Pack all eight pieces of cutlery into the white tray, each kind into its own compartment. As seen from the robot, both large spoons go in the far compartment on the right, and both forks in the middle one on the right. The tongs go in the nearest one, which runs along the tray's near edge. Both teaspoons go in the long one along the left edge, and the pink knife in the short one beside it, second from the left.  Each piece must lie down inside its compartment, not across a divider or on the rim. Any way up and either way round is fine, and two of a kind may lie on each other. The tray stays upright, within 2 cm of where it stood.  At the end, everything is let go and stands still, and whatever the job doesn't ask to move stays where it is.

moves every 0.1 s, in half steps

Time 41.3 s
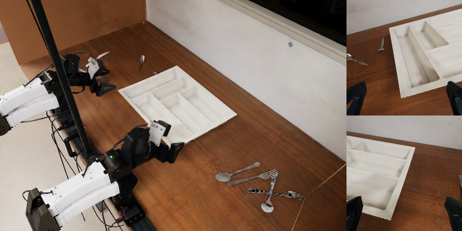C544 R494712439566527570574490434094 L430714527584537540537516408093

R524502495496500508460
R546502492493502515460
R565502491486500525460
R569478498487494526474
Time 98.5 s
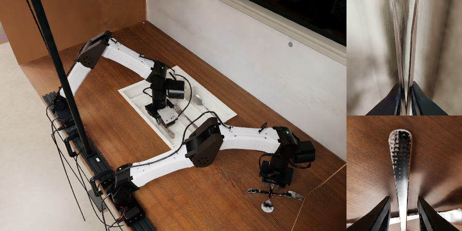C544 R581747409505600501592496461031 L480746490496600502418498443013

hold
hold
hold
L503498500
L504498499
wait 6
R497502500500502500495 L500500500499500498527
R497504500498502501495 L500500500499500498527
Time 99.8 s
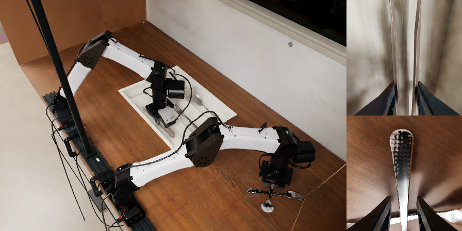C544 R580747409505600501592496461029 L480745490496600503418498443031

R500504500500500500491 L497500500500500500515
R502504499500500500491
R500504497500500500491
R500504497500500500491
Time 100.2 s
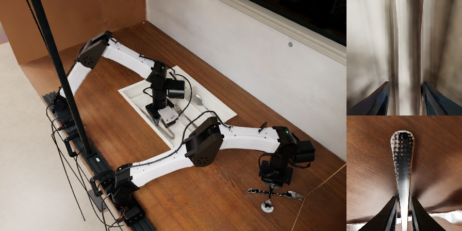C544 R580747409505600502592496461015 L480745490496600503418498443039

R500504497500502500492
R500502497498502501494
R499502498498500501494
R500502497500500500495
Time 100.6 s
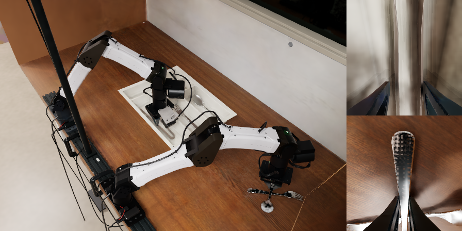C544 R580747409505600502592496461012 L480745490496600503418498443039

R500486497499500498495 L498476501
R499470498499500496506 L498452501
R499444498500500493500 L503418500
R497418500500500490500 L516388498499498491500
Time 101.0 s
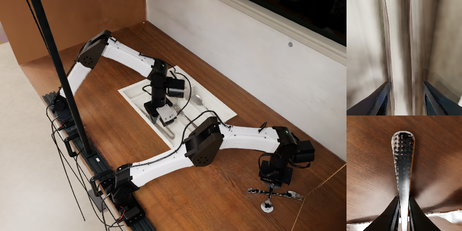C544 R580747409505600501592496461012 L477741490490599503418494443039

R496392508501498484500 L520372508498486487500
R496368515503494480500 L517368517500474486500
R493356532503490480500 L508386543500464486500
R487364544505486482500 L500404569500456486500
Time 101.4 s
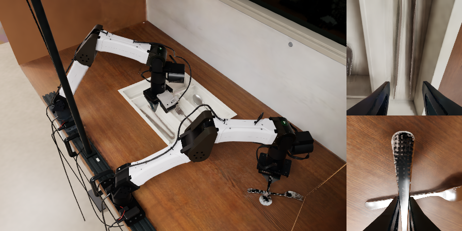C544 R577737411505600502593496463012 L478726493492600503425496434039

R484380558505482482500 L491426587500450490500
R483386563505482479500 L488440587500450490500
R486402546505486482500 L494452558500464490500
R477414548505484487500 L490460556500464490500
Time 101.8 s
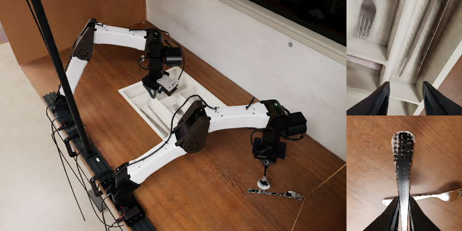C544 R574727420510600503595492470012 L476720506494600502443498418039

R469426554503482490500 L485464562500460493500
R461430566504478492500 L480468575501454494500
R458426579506476491500 L475474579499450496500
R458428579506476491500 L473478573500450497500
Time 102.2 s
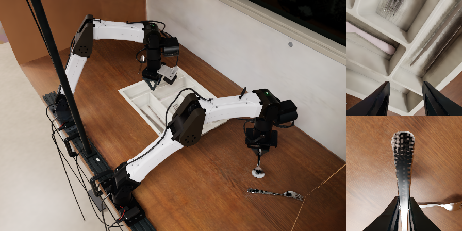C544 R569724431508600504598492479012 L475718518495600501464499407039

R457432574506476491500 L471480570500450497500
R455440576507474493500 L471482567500450497500
R455444576507474493500 L471482567500448497500
R455446576507472493500 L473482566500448497500
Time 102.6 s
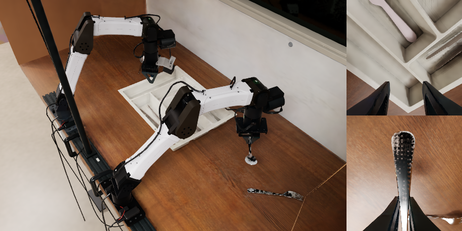C544 R562723444507600504599493492012 L471718530495600500490500401039

R454446577509472491500 L473482566499448496500
R455446578509472489500 L476482566499448496500
R455444578509472489500 L478480567499448496500
R459444580510472486500 L482480564499448496500
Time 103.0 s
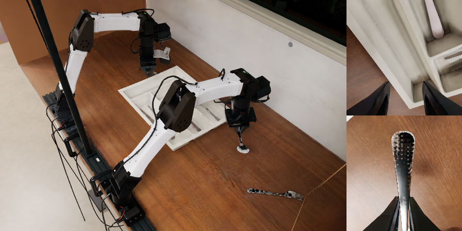C544 R554723456506600505600494506012 L467718541495600500517501401039

R460444579511472485500 L487482565501448494500
R461446576511474485500 L488488567499448496500
R460446575510474486500 L488494567498448497500
R460446575510474486500 L487500568498448497500
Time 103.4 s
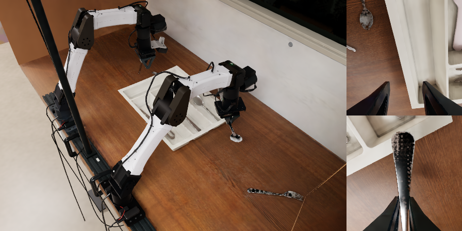C544 R547723469507599508598492519012 L464716553498600501543501409039

R461446576511474485500 L486502566498448497500
R464446577511474485500 L487502568498448497500
R465446576511474485500 L487502568499448496500
R468446579510474483500 L486504571499448496500
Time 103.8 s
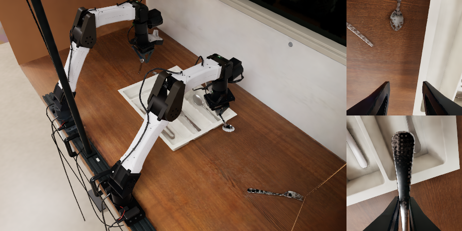C544 R539722481508599510594489532012 L461716564500600501565501424039

R473448583512476482500 L485506572499448496500
R473456583510478483500 L484508578498448494500
R472472581510478486500 L481512577497448495500
R472482581508480487500 L480518580497448495500
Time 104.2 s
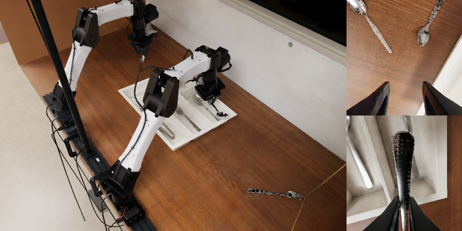C544 R532720494511598514589484542012 L458717577502600503583500444039

R473484580508480487500 L480524580497448495500
R486476556506486488500 L488518552496464498500
R488480552508488490500 L489526550496464498500
R488482552508490490500 L490530556496464498500
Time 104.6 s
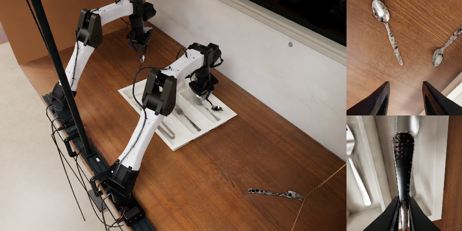C544 R528722504513598516585480549012 L456720587503600503593499463039

R488484545508490490500 L490530551496468498500
R486488542506490491500 L485540545494470499500
R493488535507492493500 L489542532496476501500
R499490530507494493500 L494540526496478501500
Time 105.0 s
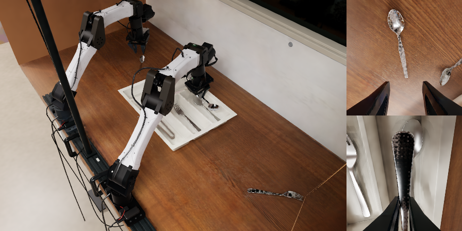C544 R524725509514598516583480553012 L454727593501600501597499477039

R501488529507496493500 L497536527497480500500
R502480523507496493500 L497526524499486498500
R503478522507496493500 L499522520499488498500
R507478520508496494500 L500520517499490498500
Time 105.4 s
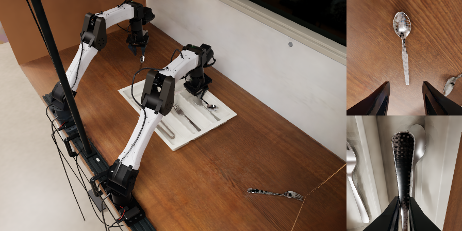C544 R523728510514598515582480554012 L453731595500600500599500484039

R507480520508496494500 L502522513499492498500
R507480520508496494500 L502524513497492500500
R505480518508496494500 L498526511496492501500
R504482519508496494500 L497528510496492501500
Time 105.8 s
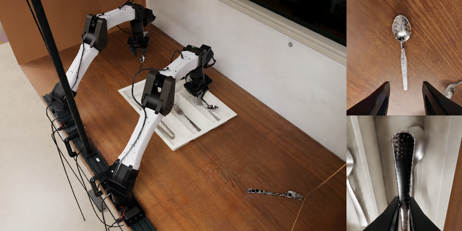C544 R523729512514598516582479554012 L454733596500600500599500487039

R502480516507496495500 L496522508496492501500
R501482512504496495500 L497514507497494500500
R502482510504496495500 L497512507
R504480509505496497500 L497510507
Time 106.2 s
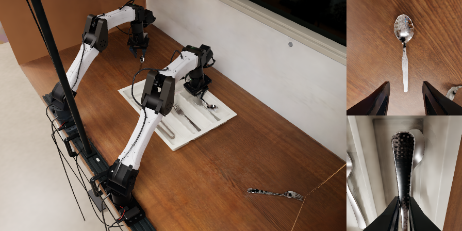C544 R523729512514598516581479554012 L453734596500600499599500489039

R504478509505496497500 L497510507
R504476509505496497500 L499508506
R503478508505498497500 L499508506
R502484506 L501504504
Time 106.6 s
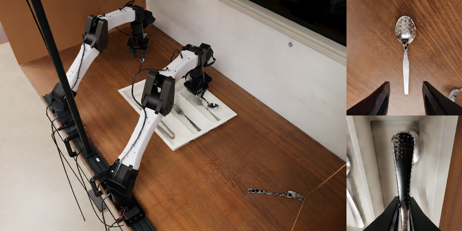C544 R524728513515597518581477555012 L453736597500600498599500490039

R500490503
R500490503
R500490503
R501492502
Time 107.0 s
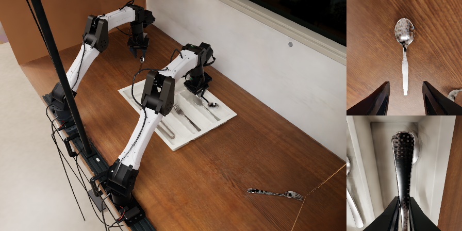C544 R524727513516597518580477555012 L453735597501600498599499490039

R500494500
hold
hold
R500516500 L499512498498500501495
R500534500497500502500 L499524498498500501495
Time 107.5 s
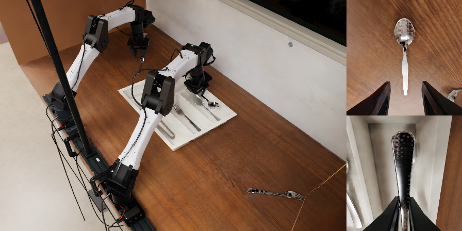C544 R524727514516597519580476555012 L453736598501600499599499490036

R498552497493500505500 L497536500497500502500
R497560495490500507500 L495544496493498505500
R497562492487500506500 L491540491492498506500
R497564492487500506500 L494540492493498505500
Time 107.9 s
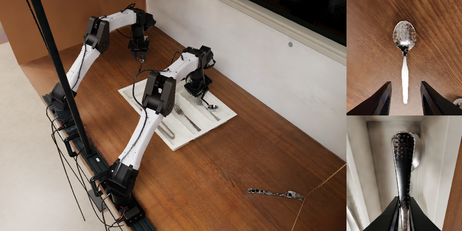C544 R524733514514598517581479555012 L453740598500600497600500491035

R499552496492500506500 L495532493
R502538499 L494532492
R500532500 L493532490495500503500
R500536497497500502500 L493528490
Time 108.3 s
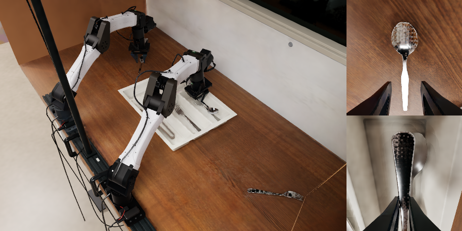C544 R524736514514598516581479555012 L454743598500600497600500491035

R497544492492500506500 L494528492
R496542491492500506500 L493526490
R497544492492500506500 L493524490
R498536494492500506500 L494526492
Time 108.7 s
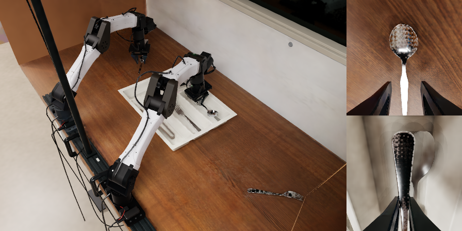C544 R524740514513598514581482556012 L454745598500600497600500491035

R498528494493500505500 L493526490
R500522497 L493522490
R500516497 L493518490
R500514497 L493518490
R500514497 L493518490
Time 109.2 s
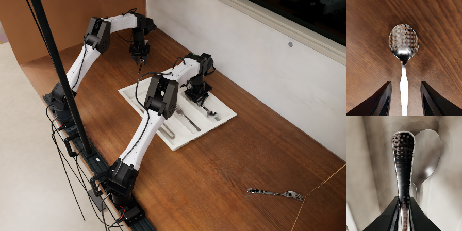C544 R524741514512598513581483556012 L454746598500600497600500491035

R500514497 L493518490
R500514497 L494512492
R500510497 L498506497
R501508494
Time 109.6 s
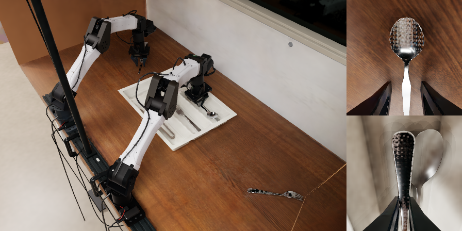C544 R524742514512599512581484556012 L453748597499600496600501491035

R500506497
R500504497
R502504496
R500502497
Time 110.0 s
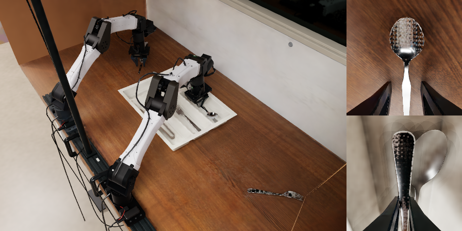C544 R524742514512599512581484556012 L453748597499600496600501491035

hold
hold
hold
hold
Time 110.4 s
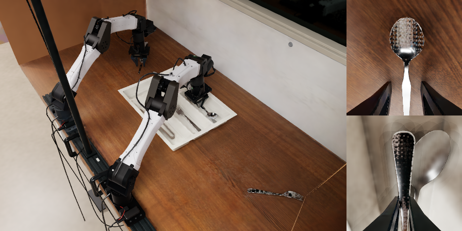C544 R524743514511599512581484556012 L453748597499600496600501491035

R500498500500500500514 L499502498500500500495
R500500500500500500509 L499504498500500500495
L500504497500500500491
L500504497500500500491
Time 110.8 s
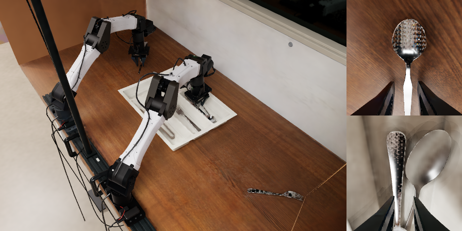C544 R524743513511599511581484557021 L452748598499600496600501491026

L502504496498500501491
L503504493498502501491
L504504495497502500491
L504504495497502500492
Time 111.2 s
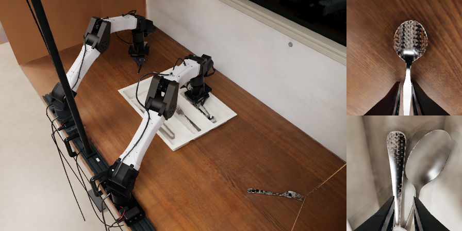C544 R524743513511599511581484557021 L452748598498600497600501491013

L504504495497502500493
L504504495499502498495
L504504495499502498495
L504504495497502500495
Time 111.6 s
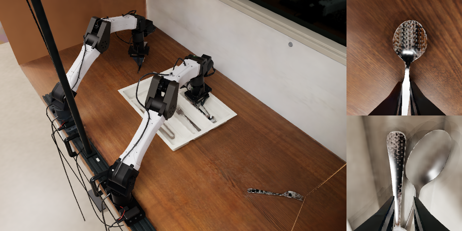C544 R524743513511599511581484557021 L452748598498600497600501491010

R504474502505500497500 L505496494497502500495
R505450504510500493500 L504488495499502498506
R508422504516504491500 L505476497
R511392505521508488500 L508466497
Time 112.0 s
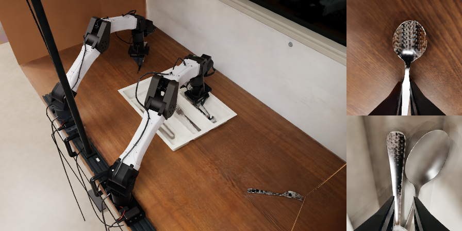C544 R524741514512598513581483556021 L452748597498600495600502491010

R510386508521510488500 L507462500
R519382489519520492500 L511446509510502493500
R527390466518530497500 L511434509513502491500
R539398448516538501500 L511422505514504492500
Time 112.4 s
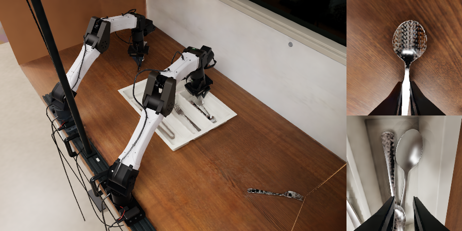C544 R526729512516597518584478549021 L452747596498600494600502491010

R549402431516542501500 L512408504516506491500
R538426436511536502500 L513402505517506490500
R530450432509538506500 L514396502517510490500
R525462428506540508500 L515396497516514491500
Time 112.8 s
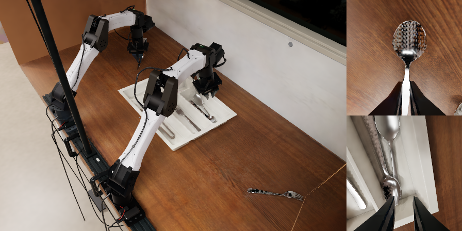C544 R533721502518597517592478532021 L452741596500600496600500491010

R521464439506536508500 L515404494514514492500
R526462433507540510500 L524400493517518490500
R526462426507544510500 L532392490519520489500
R517466441506536508500 L530396491518518487500
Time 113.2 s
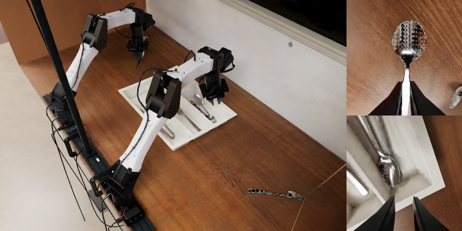C544 R538721491516598513597482514021 L453737594499600496599500486010

R519466440506540508500 L534394489520522486500
R520468435505544511500 L536394482518524487500
R526468426505550511500 L539394472517528490500
R534464420507554510500 L545398466517530490500
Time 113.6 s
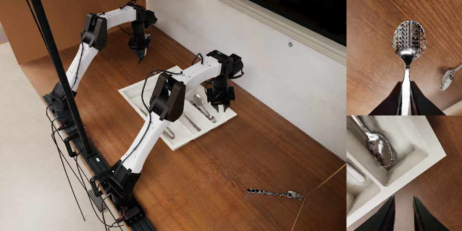C544 R543721480511599507599489494021 L456732590500600497597499477010

R534462423509556506500 L546402465518530487500
R533462428511556505500 L543402464518530487500
R528462429510556503500 L540408462516530488500
R524464427508556504500 L536418457513532491500
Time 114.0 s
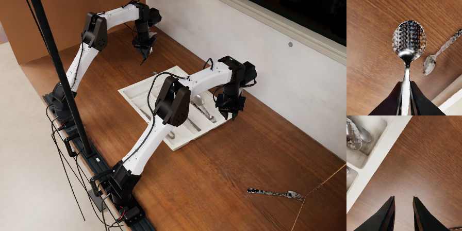C544 R549720468509599505594493467021 L463726584503600499594497465010

R523468425508558504500 L535428453513532494500
R525468424510558503500 L535432453513532494500
R525468424510558500500 L534436451513532494500
R524468422510558500500 L531438454513530494500
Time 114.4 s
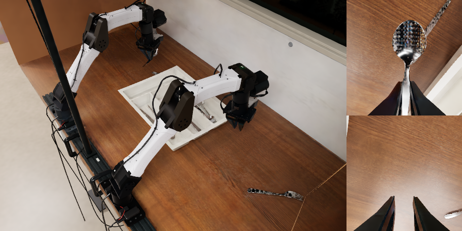C544 R555720455508600503582495442021 L468725577503600499588497452010

R522468423509558499500 L530440452511530495500
R523470425509558499500 L531440454510530493500
R525470424509558499500 L533442453511532492500
R526472423509558499500 L533444453511532492500
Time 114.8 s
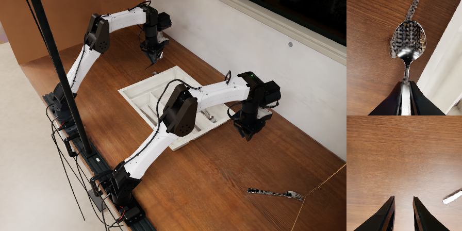C544 R560720442508600502562497422021 L473725570502600499581497441010

R528472422509558496500 L531446451510532493500
R534472423508556494500 L534448451511530492500
R520474449508540494500 L523448467511522492500
R526476450508540494500 L521452468510520493500
